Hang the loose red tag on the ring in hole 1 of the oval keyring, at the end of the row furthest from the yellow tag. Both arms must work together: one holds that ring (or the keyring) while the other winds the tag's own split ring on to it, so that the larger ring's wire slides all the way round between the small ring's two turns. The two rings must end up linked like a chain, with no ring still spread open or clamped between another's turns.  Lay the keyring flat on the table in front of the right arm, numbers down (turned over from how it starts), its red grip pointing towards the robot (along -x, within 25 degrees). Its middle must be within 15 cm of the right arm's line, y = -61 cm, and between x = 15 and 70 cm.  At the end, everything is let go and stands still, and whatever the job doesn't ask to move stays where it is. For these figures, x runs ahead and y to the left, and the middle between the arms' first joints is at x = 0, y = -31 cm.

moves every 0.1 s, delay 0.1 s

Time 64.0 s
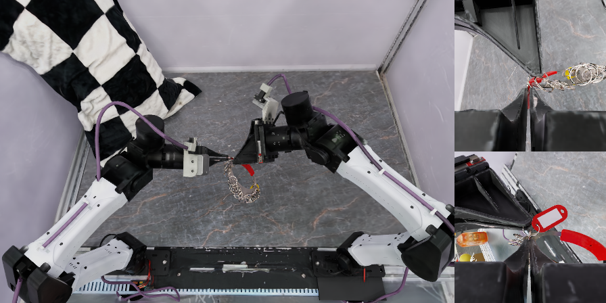C560 R498664343413546517548575546001 L495663342597522507496550413001

L496508506498491513500
L495509506498490514500
L495509506498490515500
L495509506499490516500
L494509506499490517500
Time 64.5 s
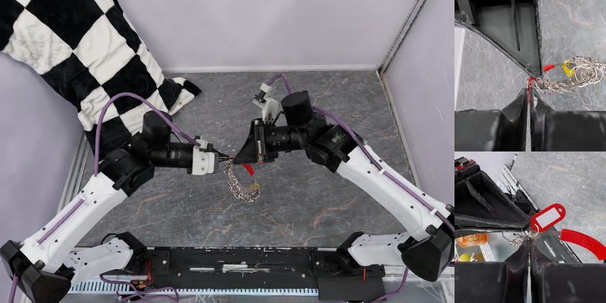C560 R498664343413546517548575546001 L495663342593534512494547412001

L494509506499490517500
L493508506499490517500
L494507506499491516500
L494506506500491516500
L496504506501493512500
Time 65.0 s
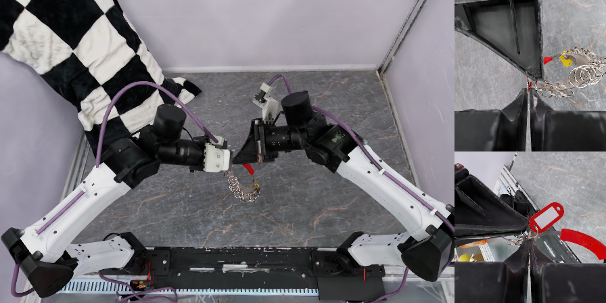C560 R498664343413546517548575546001 L496662342586548515492544411001

L498501505502494509500
L498502505502496506500
L497501504502496504500
L497501504502497503500
L497501504503497503500
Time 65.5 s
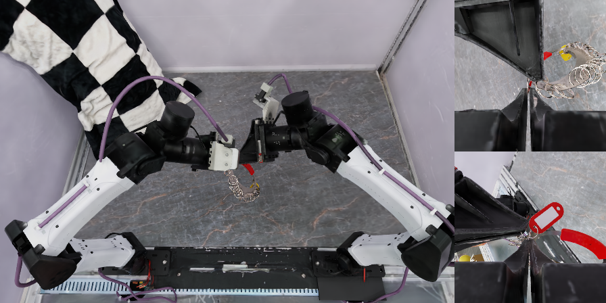C560 R498664343413546518548575546001 L497662343583554517490543410001

L497501504503497503500
L497501504502497503500
L497501505502497502500
L498501504501497502500
L498501504501497501500
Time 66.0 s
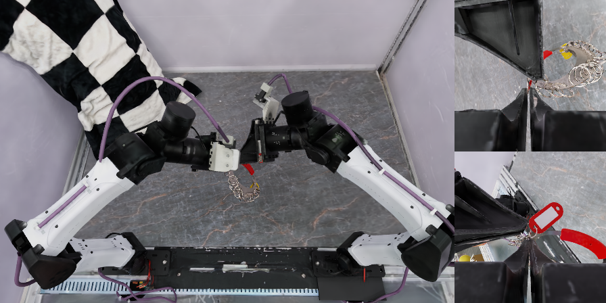C560 R498664343413546518549575546001 L496662343582555518490544410001

L498501504
L498501504
L499501503
R499500498 L499501503
L499501502
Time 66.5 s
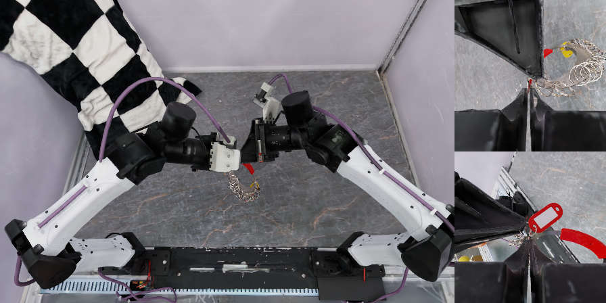C560 R498664343413546518549574546001 L496662343581556519491544411001

L499501502
L499501502
L499501502
L499501502
hold
L500502502
L500503503
L500504502
L500505502
L500506501
L499506499
L499505497
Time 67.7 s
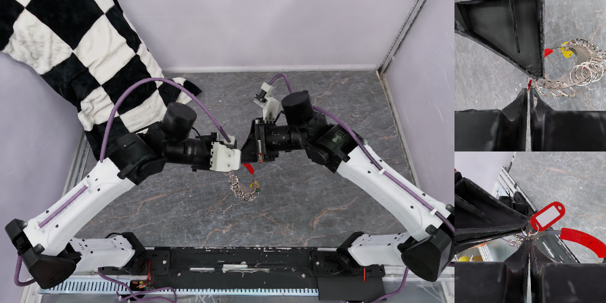C560 R498664343413546518549574546001 L496663343581556520492544411001

L499506496
L500506496
L500505497
L500505497
L500505497
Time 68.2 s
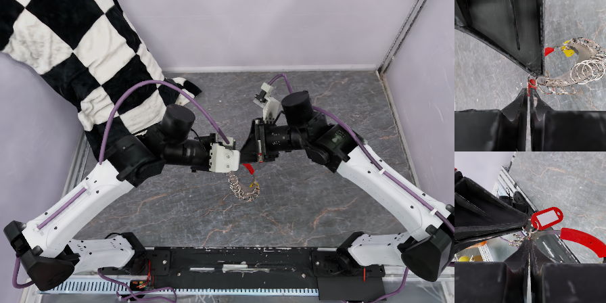C560 R498664343413546518549574545001 L496663343581555521493545411001

L500505497
L500505497
L500504497
L500504497
L500504497
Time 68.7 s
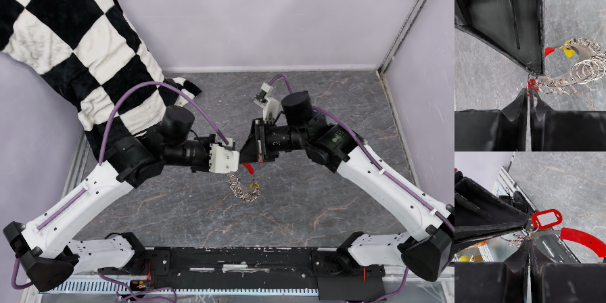C560 R498664343413547518549574545001 L496664343581555522493545411001

L500504497
L500503497
L500503497
R499498501 L500503497
L500503497
L500502497
R499498500 L500502498
R499498501 L500502498
R499498501 L500502498
R499498501 L500502498
R499498501 L500502498
R499498501 L500502498
R499498501 L500502498
R499498501 L500502499
R499498501 L500502499
R499498501 L500502499
R499498501
R500498501 L501500498499502498500
R500498501 L503498497500504496500
R500498501 L503497496499505494500
R499498501 L503497495499507492500
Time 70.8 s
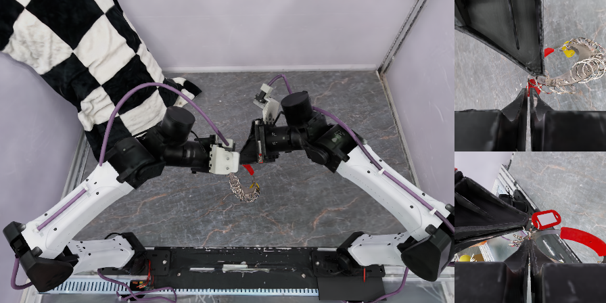C560 R498665343414547517550574545001 L496664343581555521493545411001

R500498501 L502497495499508490500
R500498501 L502497495499508490500
R500498502 L502496495499508490500
R500498502 L502496495499508490500
R500499502 L502496496499508490500
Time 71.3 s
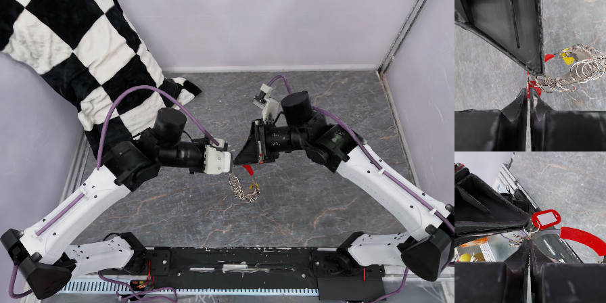C560 R498665343413547517549575545001 L495664343587547518494545411001

R500499502 L502496495500508490500
R500499502 L501495495499508490500
R500499502 L501495495500508490500
R500499502 L501495495499508490500
L501495495499508490500
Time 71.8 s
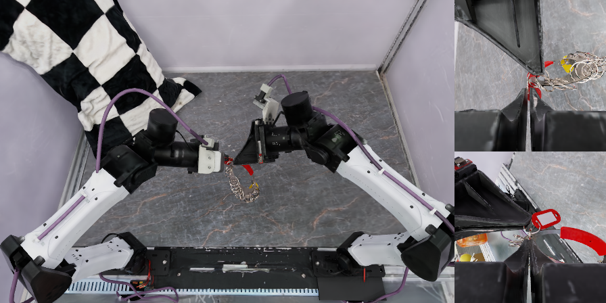C560 R498665343413547517549575545001 L495664343592538513494546411001

L500495495499508490500
L500495494499508490500
L500495494499508490500
L499495494499507491500
L499496494498507492500
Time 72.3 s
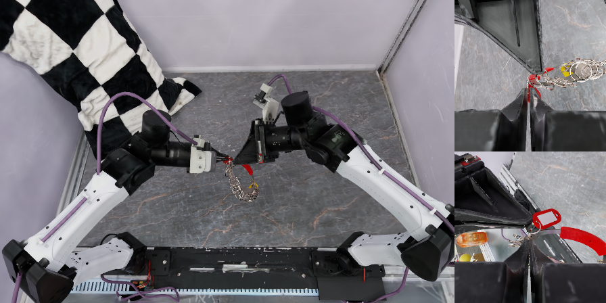C560 R498664343413546517549575545001 L495664343595529508494546412001

L499497495498506492500
L499498495498505494500
L498499495498504495500
L498499495498504497500
L498499495498504498500
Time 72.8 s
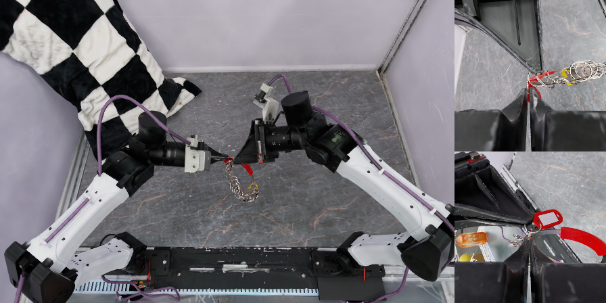C560 R498664343413546517549575545001 L495664343597523506494546412001

L499499495498503498500
L499499495498503499500
L499499495498503499500
L499499495498503499500
L499499495498503499500
L499500495498503499500
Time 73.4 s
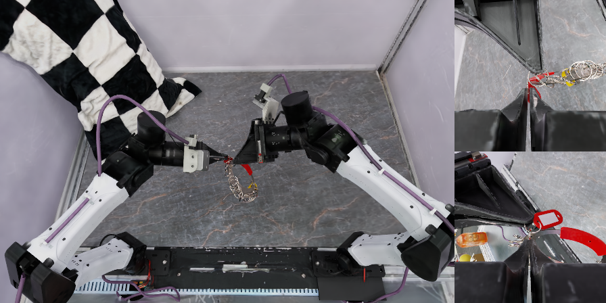C560 R498664343413546517548575546001 L494664343597523505494546411001

L500500495
L500501496
L500501496
L501501497
R501501501 L501500497
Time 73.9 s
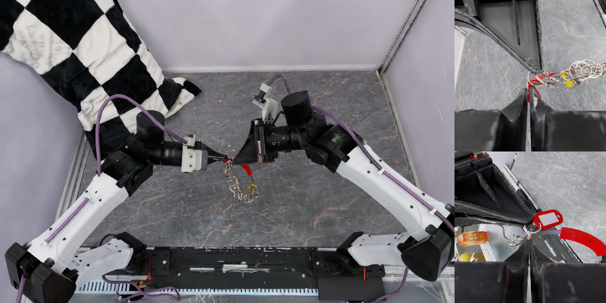C560 R498664343412546516548575546001 L494664343598522504493546411001

R501501501 L501500497
L501500497
L501500497
L501500498
L501499498
R501500502
R501500502
hold
L500499498
L500498498
L499497497
L499497497
L499496496
L499496496
L499496496
L499496496
L499496496
L499496496
L499496497
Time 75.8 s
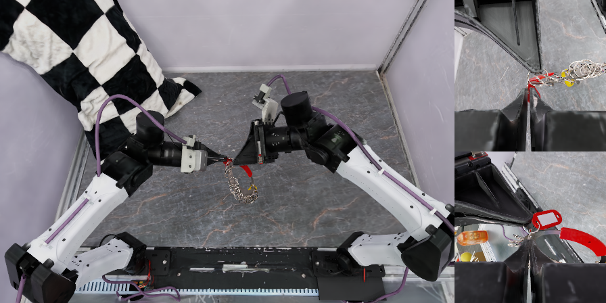C560 R498664342413546516548575546001 L494664342598522503493545411001

L499496497
L499496497
L499496497
R501500502 L499496498
R501500502 L499496498
R501500502 L499496498
R501500502 L499496498
R501500502 L500496498
R501500502 L500496498
R501500502 L500495497501501498500
R501500502 L501493497501502496500
R501500502 L501492497501503494500
R501500502 L500493496501504493500
R500500503 L500493497501505493500
R500500503 L500493497501505492500
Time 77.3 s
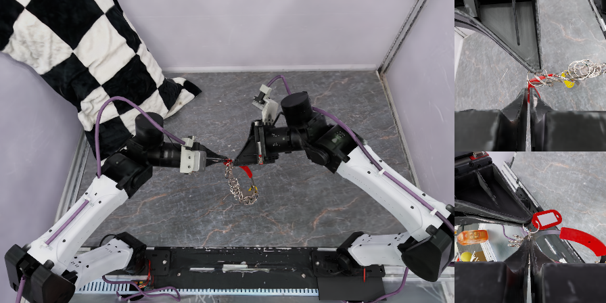C560 R498664342413546516548575545001 L494664342598520502493544411001

R500499503 L499492497501505493500
R500499503 L499492497501505492500
R500499504 L499492498501505493500
R500499504 L499492498502505493500
R500499504 L499492498502505493500
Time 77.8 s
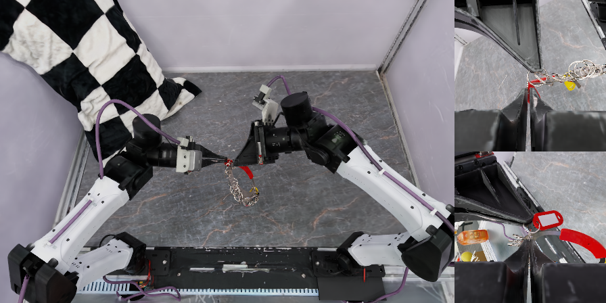C560 R498664342413547515548575545001 L494664342599514499493543410001

R500499504 L499492498502505493500
R500499504 L499492498502505493500
R500499504 L499492498502504493500
R500499504 L499492498503504494500
R500499504 L499492498503504494500
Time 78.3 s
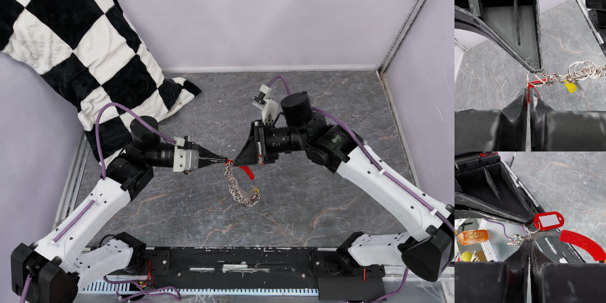C560 R498664342413547515548575545001 L494664342600509497494543410001

R500499504 L499492498503504494500
R500499504 L499492498503505494500
R500499504 L499492498503505494500
R500499504 L499492498503505494500
R500499504 L499492498504505494500
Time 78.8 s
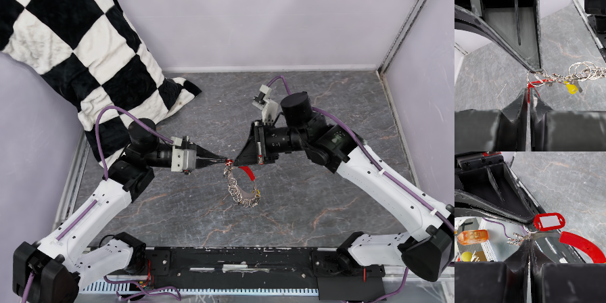C560 R498664342413547515548575545001 L494664342600506496494542410001

R500499504 L499492498504505494500
R500499504 L499492498504505494500
R500499504 L499492498504505495500
R500499504 L499491498504504495500
R500499504 L499492498505504495500
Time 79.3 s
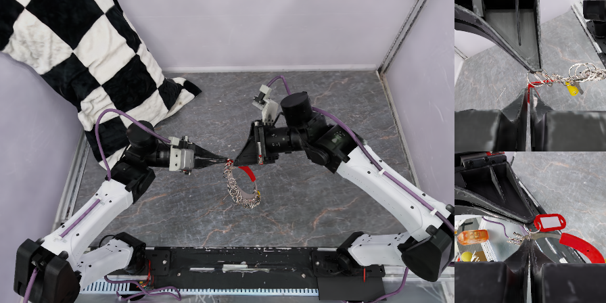C560 R498664342413547515548575545001 L494664342600502495494542409001

R500499504 L499492498505504495500
R500499504 L499492498505505495500
R500499504 L498492498505505495500
R500499504 L498492498505505495500
R500499504 L498492498506504495500
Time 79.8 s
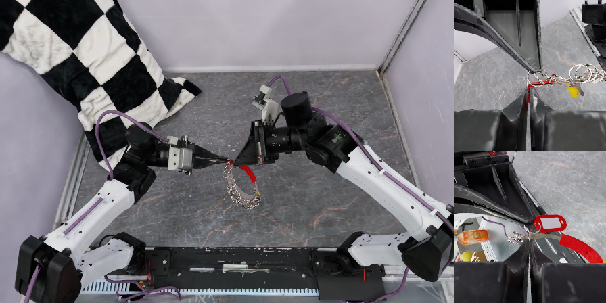C560 R498664342413547515548575545001 L494664342600499493494540409001

R500499504 L498492498506504495500
R500499504 L498492498506504495500
R500500504 L498492498506504495500
R500499504 L498492498506504495500
R500499504 L498493498506503495500
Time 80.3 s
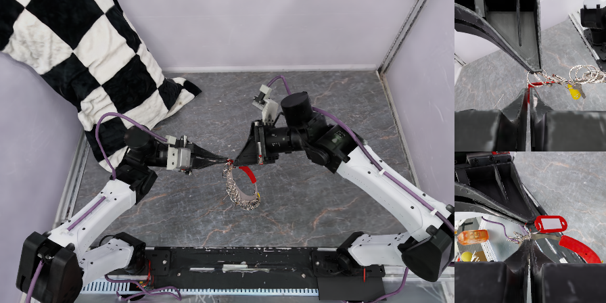C560 R498664342413547515548575545001 L494665342600496492494540409001

R500499504 L498493498506503496500
R500499504 L498494498506503497500
R500499504 L498494498506503497500
R500499504 L498494498506503497500
R500499504 L498494498506503497500
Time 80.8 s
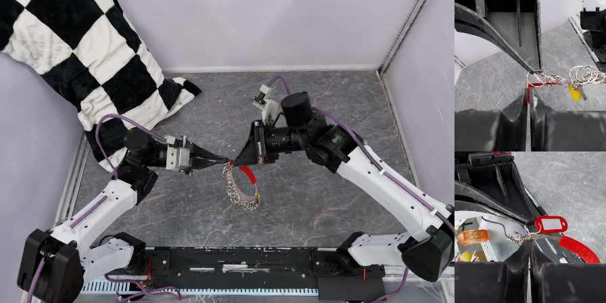C560 R498664342413547515548575545001 L494665342599495491494540408001

R500499504 L498494498506503498500
R500500504 L498494498506502498500
R500499504 L498494499506502498500
R500499504 L498494498506502498500
R500499504 L498494499506502498500
R500500504 L498494499506502498500
R500499504 L498494498506502498500
R500499504 L498494498506502498500
R500499504 L498494499506502498500
R500499504 L498494499506502498500
R499495500501499503500 L498492498504501498500
R499491497500496505500 L498490497503500498500
R499485493499494508500 L498484495502498498500
R500480490498491510500 L499478493501497498500
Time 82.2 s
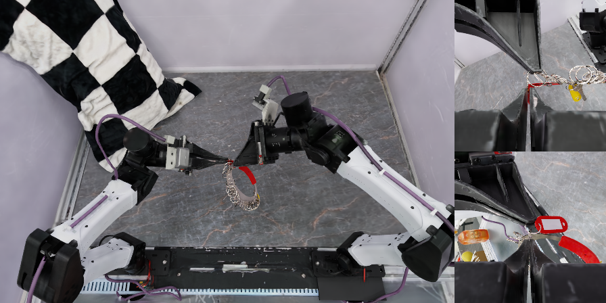C560 R498664341412546514547576545001 L494664341599495491494539408001

R501475490498490512500 L499472492501495497500
R502472492499491513500 L501468495501494497500
R503469493499491513500 L501466496501492496500
R502468494499492514500 L501465497502492496500
R502468494499491514500 L501465497502492495500
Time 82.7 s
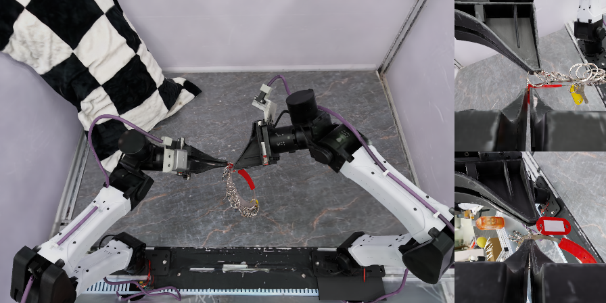C560 R498658336407538503535582545001 L494658336600494493496536407001

R502468494499491514500 L501466496502492496500
R502468494499491514500 L501466496502492496500
R502467493499490514500 L501465496502491496500
R502466493499490514500 L501464495502491495500
R502465493499490514500 L501464495502491495500
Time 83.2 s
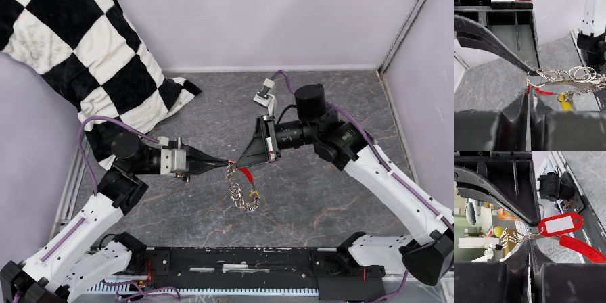C560 R498650333404525492520588543001 L495650333600493499502535406001

R502467494499490513500 L501464494503492495500
R501468494499491513500 L501464494503493495500
R501472496499492511500 L501467494503495495500
R500477498499494510500 L501470495503496496500
R500485501499496507500 L501475496503497496500
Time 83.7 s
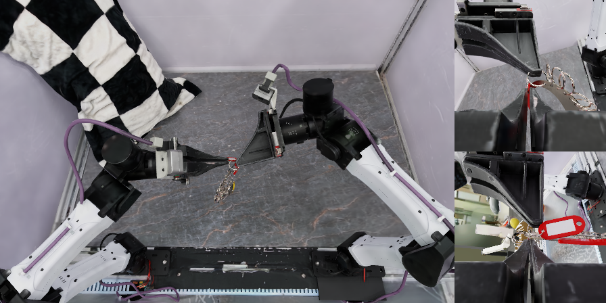C560 R499640329402512482504591542001 L495640329599489505508536407001

R500491504499498504500 L501479497503498497500
R500497505 L501484498503498497500
R499501507 L501488500503498498500
R499502508 L501489501503498498500
R499503509 L501489501503498498500
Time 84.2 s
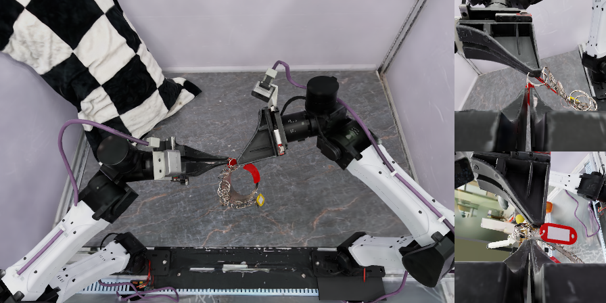C560 R499637328403507478497591542001 L495636327599488505509536407001

R499503509 L500490502503498498500
R499503509 L500490502503498498500
R499503509 L500490502503499498500
R499503509 L500490502503499498500
R499503509 L500490502503499498500
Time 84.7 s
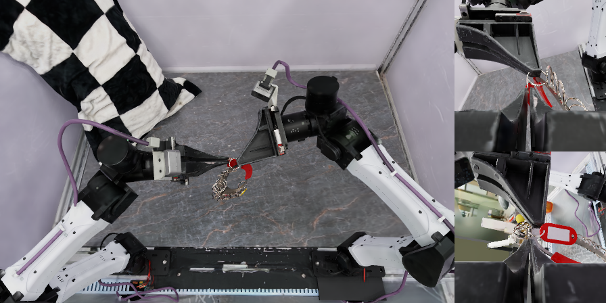C560 R499636328403507477497591542001 L495636327599488506510536407001

R499503509 L501490502503499498500
R499504509 L500490502503499498500
R499504509 L501490502503499498500
R499504509 L500490502503499498500
R499504509 L500490502503499498500
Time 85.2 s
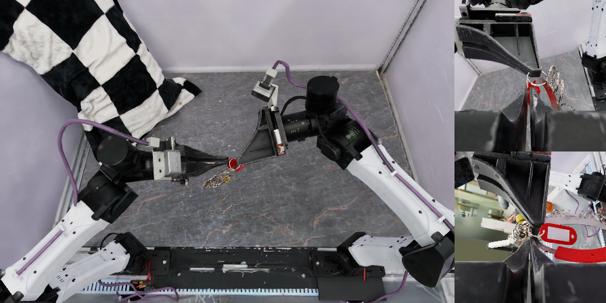C560 R499636328403507477497591542001 L495636327599488505510536407001

R499504509 L500490502503499498500
R499504509 L501490502503499498500
R499504509 L501490502503499498500
R499504509 L500490502503499498500
R499504509 L500490502503499498500
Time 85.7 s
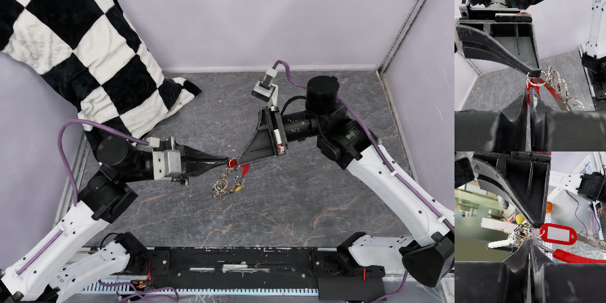C560 R499636328403507477497591542001 L495636327599488505510536407001

R499504509 L500490502503499498500
R499504509 L501490502503499498500
R499504509 L501491502503499498500
R499504509 L500490502503499498500
R499504509 L500490502503499498500
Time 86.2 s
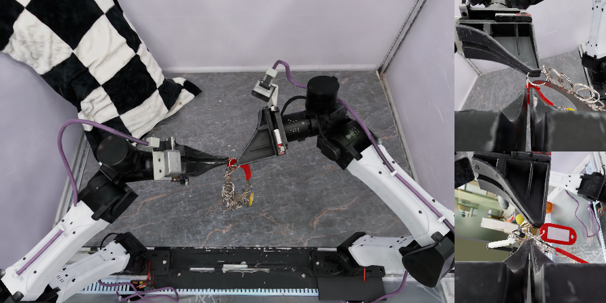C560 R499636328403507477497591542001 L495636327599488505510536407001

R499504509 L501491502503499498500
R499504509 L501491502503499498500
R499504509 L501491502503499498500
R499504509 L500490502503499498500
R499504509 L500490502503499498500
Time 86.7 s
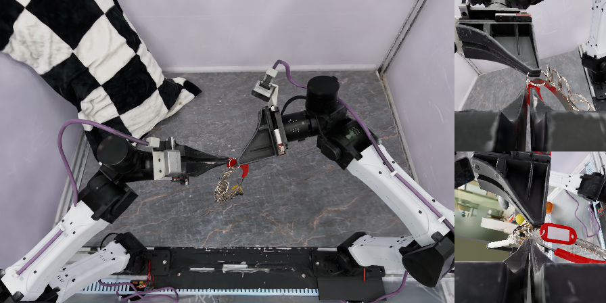C560 R499636328403507477497591542001 L495636327599488505510536407001

R499504509 L501491502503499498500
R499504509 L501491502503499498500
R499504509 L501491502503499498500
R499504509 L501491502503499498500
R499504509 L501491502503499498500
